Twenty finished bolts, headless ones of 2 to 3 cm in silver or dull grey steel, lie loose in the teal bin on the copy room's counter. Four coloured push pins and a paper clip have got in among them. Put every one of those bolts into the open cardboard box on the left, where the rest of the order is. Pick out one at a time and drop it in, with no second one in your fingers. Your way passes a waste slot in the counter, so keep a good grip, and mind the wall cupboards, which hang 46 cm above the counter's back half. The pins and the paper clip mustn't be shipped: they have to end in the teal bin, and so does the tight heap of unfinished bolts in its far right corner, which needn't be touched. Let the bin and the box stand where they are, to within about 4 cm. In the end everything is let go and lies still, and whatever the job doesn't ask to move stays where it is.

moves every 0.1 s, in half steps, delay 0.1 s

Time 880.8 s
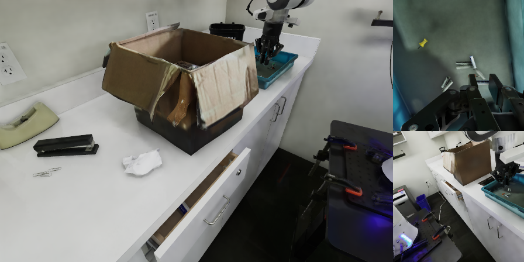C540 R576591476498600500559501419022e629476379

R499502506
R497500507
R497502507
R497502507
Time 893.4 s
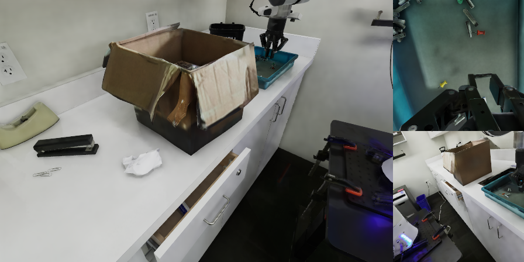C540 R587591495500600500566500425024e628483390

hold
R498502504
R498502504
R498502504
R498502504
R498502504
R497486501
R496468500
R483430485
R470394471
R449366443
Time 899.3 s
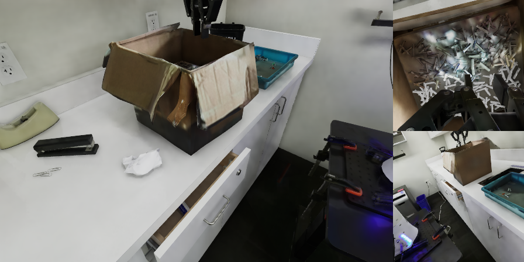C540 R502540400500600500555500417033e616475359

R571470557498566499500
R592476569496572498487
R604482575495576497487
R620500584495580497490
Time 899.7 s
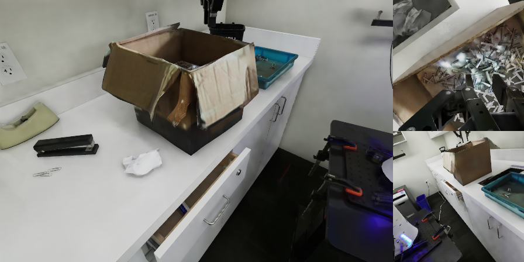C540 R510535411499600502524502403026e620472359

R630514591494582499500
R638540597494586499500
R640560602495588502500
R639588604496590505500
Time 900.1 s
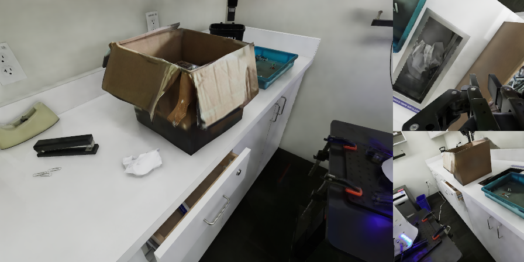C540 R528536429502600502482502402020e628469361

R639608604496590505500
R635630598496590505500
R629644593496590505500
R613656581496590505500
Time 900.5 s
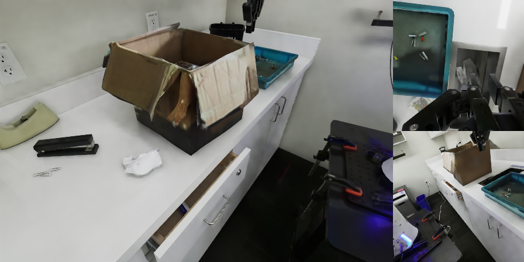C540 R550552448502600502440503420020e633468363

R600662575497590505500
R578664565497586505500
R562662557497584505500
R543650544497580503500
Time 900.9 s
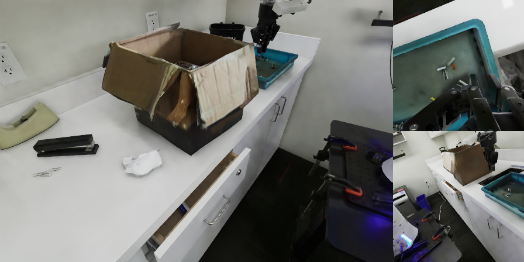C540 R567576461501600501411502454020e633469368

R530636536498578504500
R514614526498572504500
R507598519499568502500
R502570514499560502500
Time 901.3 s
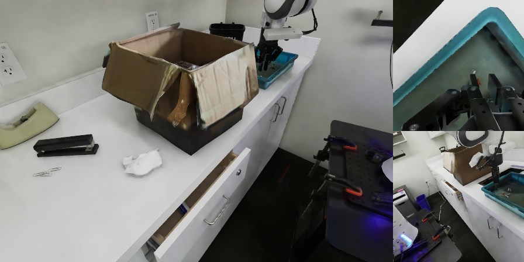C540 R572596465501600500400501490020e626474374

R499548511499554502500
R497526507499538502500
R493510506499522502500
R493504506499512502500
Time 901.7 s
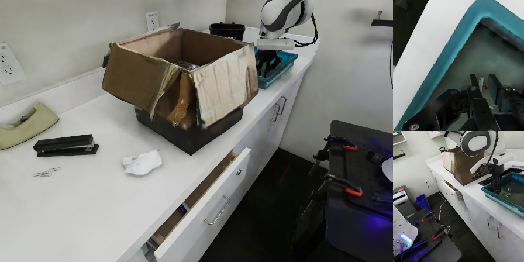C540 R573603466501600500401501514020e623477376

R493502506499508502500
R495502506
R495502506
R496502505
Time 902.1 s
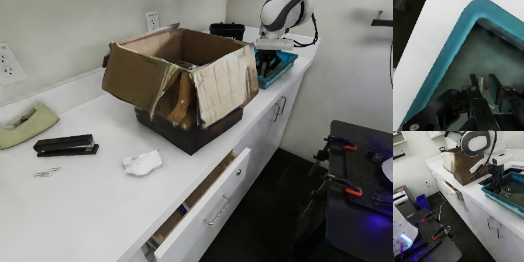C540 R573603466500600500402500517020e623477376

R496502505
R496502505
R497502503
hold
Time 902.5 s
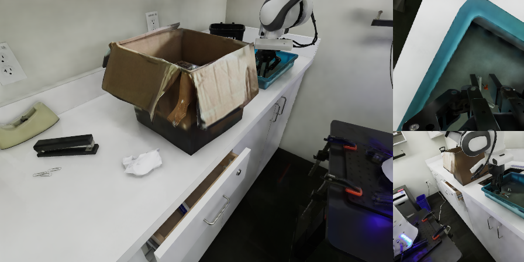C540 R572603467500600500402500519020e622478376

hold
hold
hold
hold
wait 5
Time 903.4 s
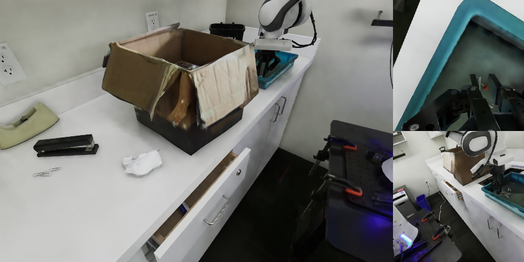C540 R572604467500600500402500519020e621478376

hold
R501502498
R501506498
R501510498
R501514498
R501514498
R501512498
R501510498
R500508500
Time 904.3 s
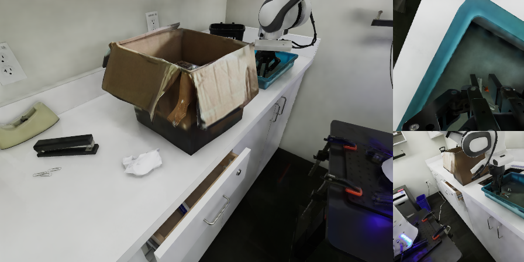C540 R572605466501600499402501519020e621478376

R500506500
R500506500
R500506500
R500506500
R500504500
hold
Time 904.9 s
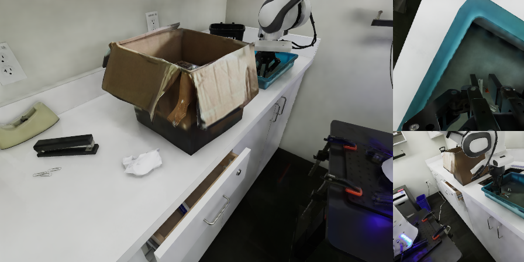C540 R573605466501600499402501519020e621478377

hold
hold
R500504500
R500508500
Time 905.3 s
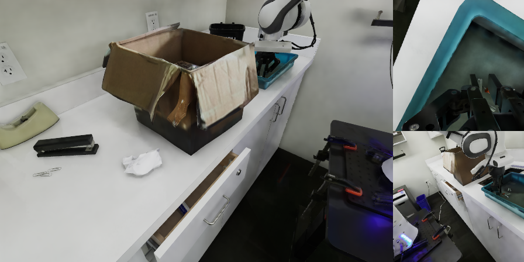C540 R572606467501600500402501519020e620479377

R500510500
R499512502
R499512502
R499512502
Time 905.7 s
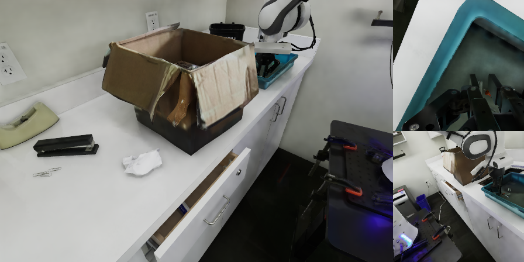C540 R572607466500600500402500518020e620479377

R501510503
R501510503
R501508503500500500480
R501508503500500500480
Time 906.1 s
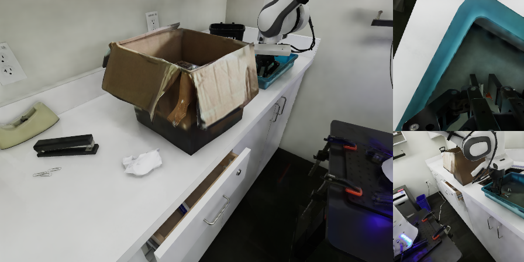C540 R572608466500600500402500518019e620480377

R502508501500500500483
R504508502500500500493
R504500502500500500495
R504492502500500500495
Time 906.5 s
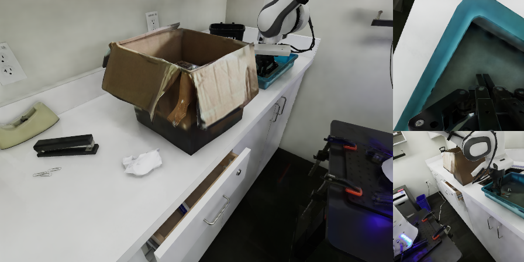C540 R572608467500600500402500518005e620479377

R502470501500500500495
R500448500
R495416502
R490390502
R491394500
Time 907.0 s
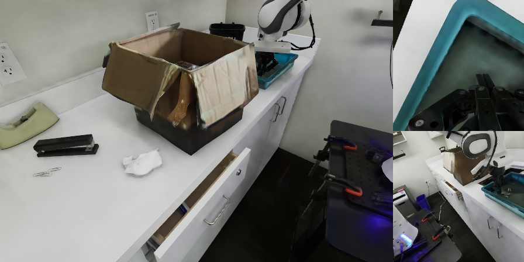C540 R570604467498600500402498518005e621478376

R492408498
R499440497499502493495
R506466496500504491495
R511482496500504491495
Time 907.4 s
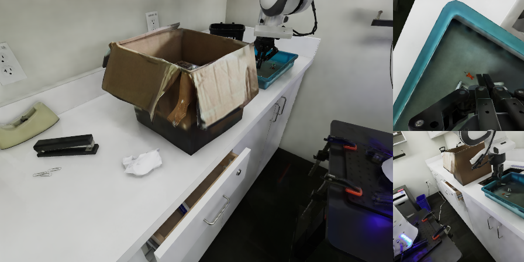C540 R567592468496600500401496516005e624475374

R512488497500504491495
R512488497500504491495
R512488497500504491495
R507488499499504493495
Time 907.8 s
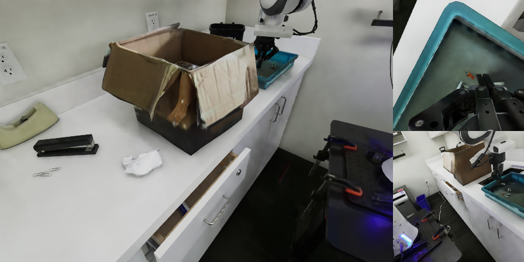C540 R568592467497600500401497516005e624475374

R503488499
R502490501
R502494501
hold
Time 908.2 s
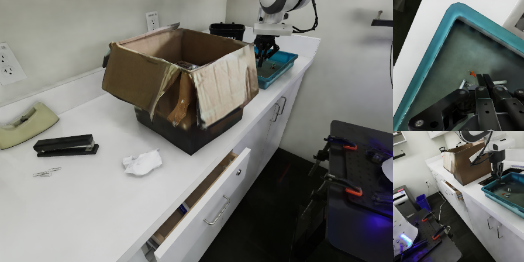C540 R569591467500600500402500518005e624475373

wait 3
R499486497
R497468497
R487430485
R476396476
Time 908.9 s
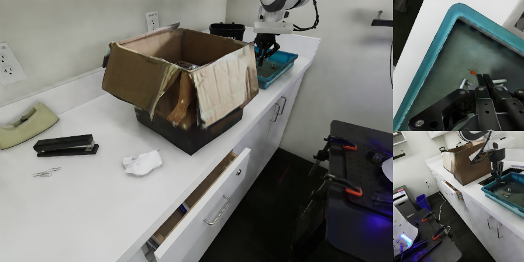C540 R569588467500600499402500518005e625474372

R455368455
R440352439
R426354422
R417362413
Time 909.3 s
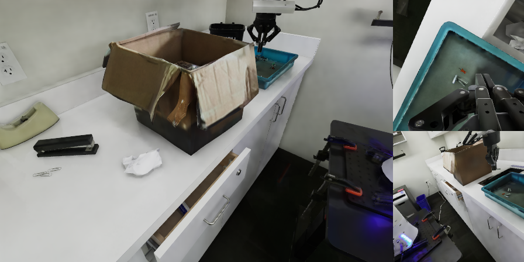C540 R562569461500600499402500518005e630470367

R407378406
R401390404
R393404398
R389414396
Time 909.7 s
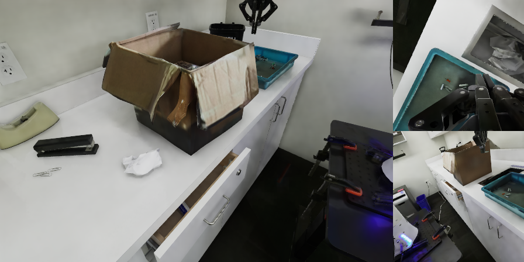C540 R549549446500600499402500518005e634467361

R382428393
R377438390
R371458388
R365476387
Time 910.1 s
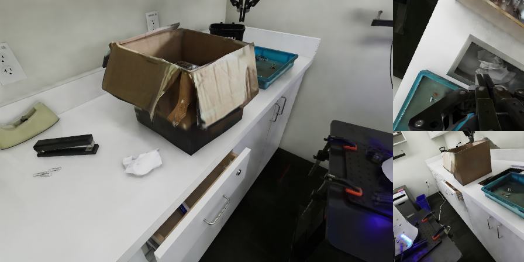C540 R533536427499600499402499518005e631467358

R361504390
R359526391
R374544406
R387554419
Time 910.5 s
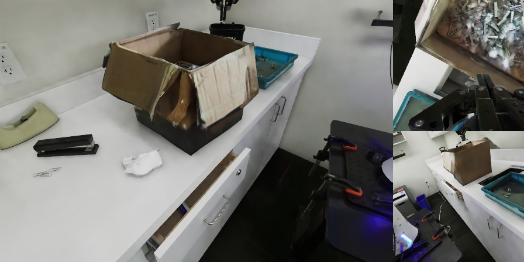C540 R516533408499600500402499518005e624470355

R415552445
R433544465
R452530484
R465520495
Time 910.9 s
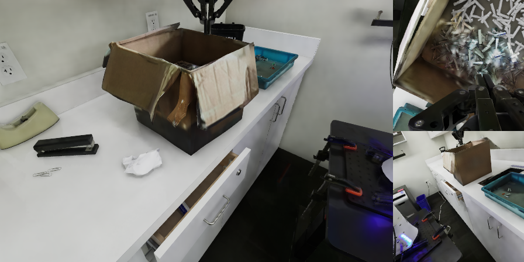C540 R506539399501600501402501518005e617473354

R472514498
R475512497
R477514498
R477516498
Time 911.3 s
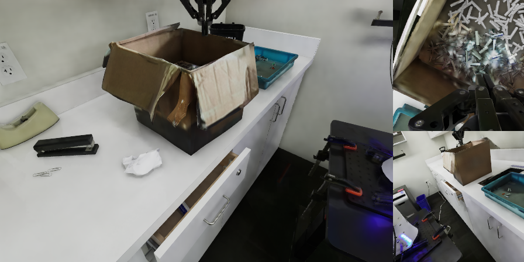C540 R505539399501600501402501518005e616474354

R478516496
R479512497
R486506498
R494500499
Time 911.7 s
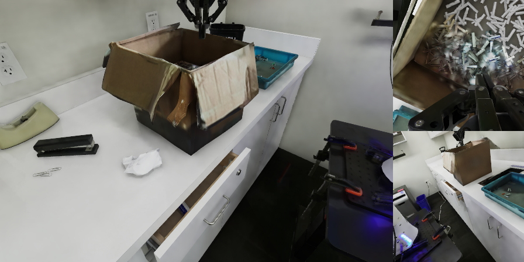C540 R502541398501600501402501518005e614475354

hold
R503496499
R503498499
R503500497
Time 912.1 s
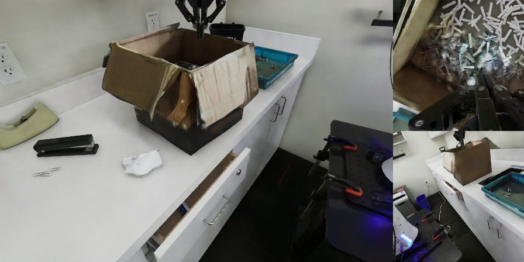C540 R501541398500600500402500519005e613475355

R503500497
R503500497
R504500500
R504500500
R504500500
R504500500
R504498500500500500526
R504498500500500500527
R513490510500492500525
R524484520500484500515
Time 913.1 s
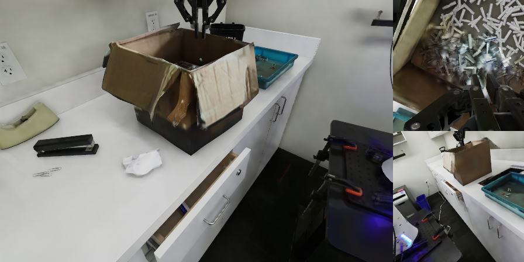C540 R501541398500600500402500518020e614475355

R549472547501474498506
R573462567501470498500
R604466594501464498500
R626472609500460496500
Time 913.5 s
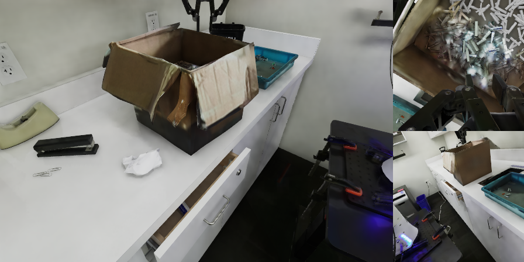C540 R506537406498600500400498505031e617474356

R640492617500456496500
R642510616500454496500
R640534613502452496500
R632548610503450497500
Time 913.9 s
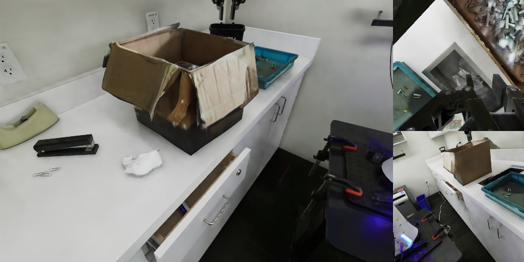C540 R524535425499600499401499483031e625470359

R625566606503448497500
R622574603503446497500
R617586600503446499500
R611592598503446499500
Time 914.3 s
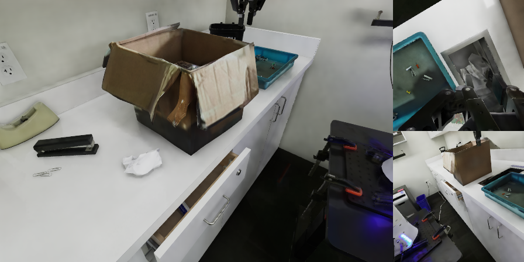C540 R543544443500600498409499458031e632468362

R604602594503448499500
R597608591502448501500
R588620587502452501500
R581630588502454501500
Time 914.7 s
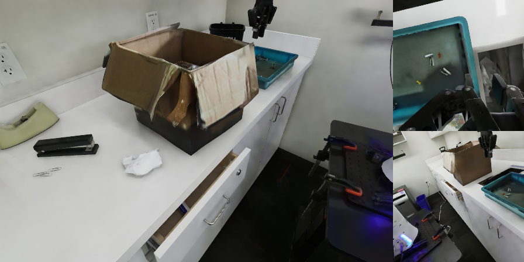C540 R560559458500600499424499436031e634468366

R572640584503456499500
R564648580503460499500
R550646567501464498500
R539642558501468498500
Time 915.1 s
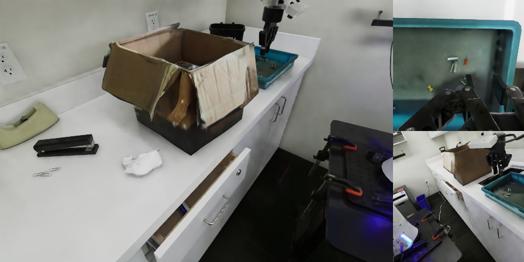C540 R573579469500600499439499421031e631472372

R522624543503478499500
R509608533503486499500
R499580522502492501500
R492558516
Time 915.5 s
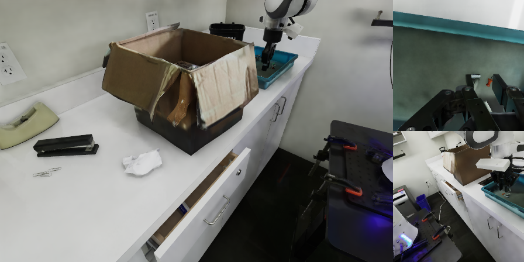C540 R578598474500600499448499415031e626477379

R490532513
R491514511
R491504511
R491502509
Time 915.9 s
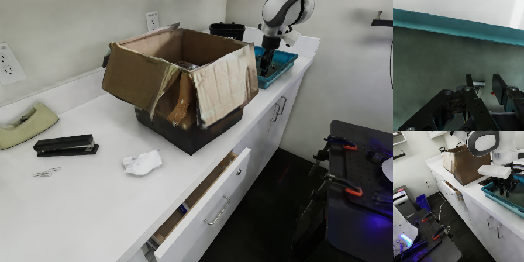C540 R578604475500600499449499414031e624479381

R493502510
R493502510
R493502510
R494502508
R495502506
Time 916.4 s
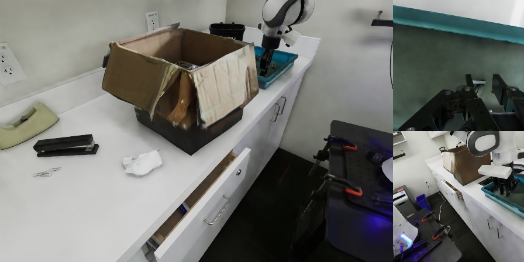C540 R578604475500600500449499414031e624480382

R497502507
R497502505
hold
hold
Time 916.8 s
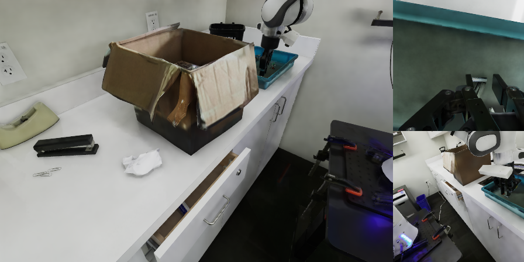C540 R577604476500600500449500414031e623480382

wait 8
R502504496
R503506497
R503510497
R503514497
R503514497
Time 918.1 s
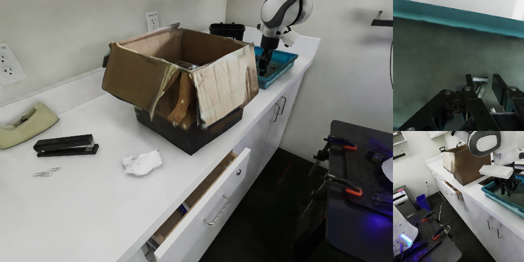C540 R577604476500600500449500414031e623480382

R502510496
R501508498
R500504500
hold
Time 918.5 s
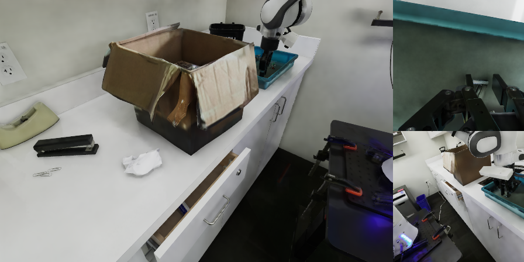C540 R577605476500600499449499414031e623481383

hold
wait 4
R500506500
R500510500
R501512498
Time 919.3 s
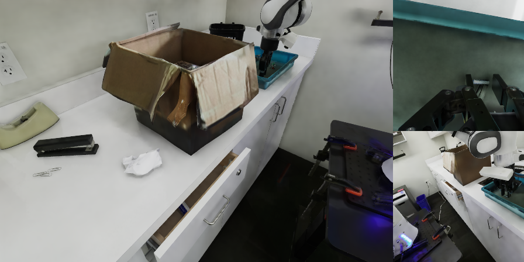C540 R577606476500600500449500414031e623481383

R501514498
R501512498
R501510498
R501508498
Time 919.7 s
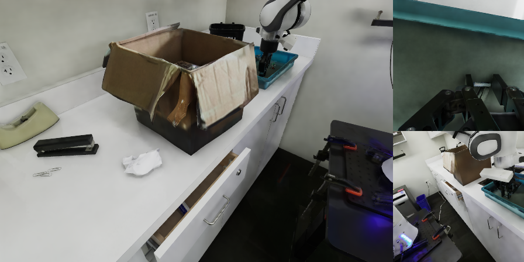C540 R577608476500600500449500414031e622482384

R501508498
R501506498
R501508498
R501508498500500500469
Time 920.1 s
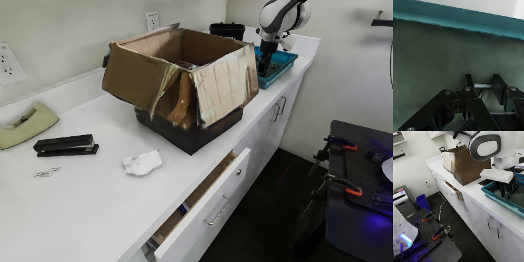C540 R577608476500600500449500414031e622482384

R501510498500500500469
R501510498500500500472
R500510496499500497478
R500502496499500497478
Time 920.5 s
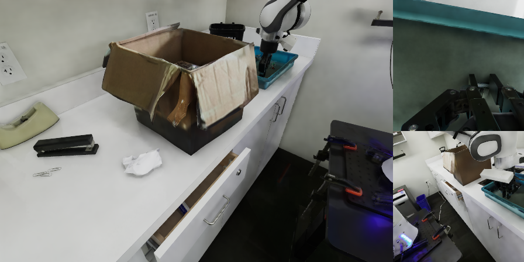C540 R577608477500600500449500414022e622482384

R500494496499500497478
R499470493
R496446489
R487416481
R480388471
R480392467
R487406465
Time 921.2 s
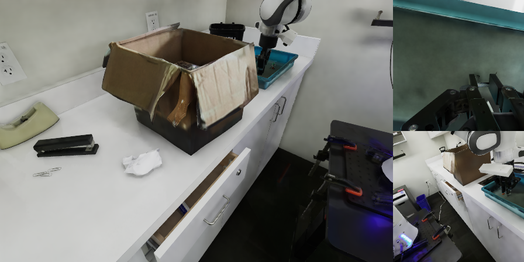C540 R574601476498600500451499413022e623480381

R499438473501504494490
R511464481499506493490
R519480487499506493490
R521486488500506491490
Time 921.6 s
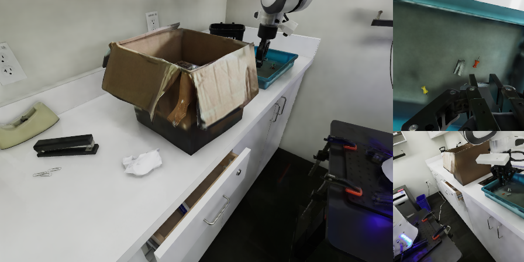C540 R570593473497600500451498413022e626476378

R520486490500506491490
R518484489500504491490
R514484489501504494490
R509486491
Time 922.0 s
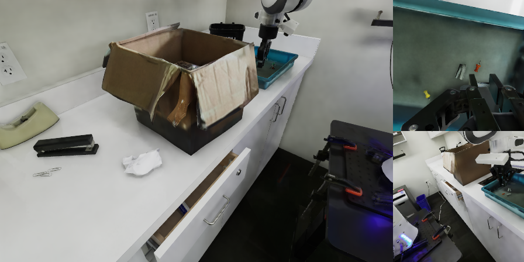C540 R572592473499600500450499413022e626476377

R505490494
R504496495
hold
hold
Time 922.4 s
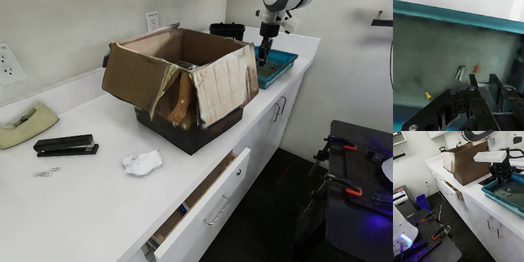C540 R573590472501600500449500414022e627475376

hold
R497502503
R497502503
R497502503
R497502503
R497502503
R498502504
R498502504
R497484503
R495466502
R484424488
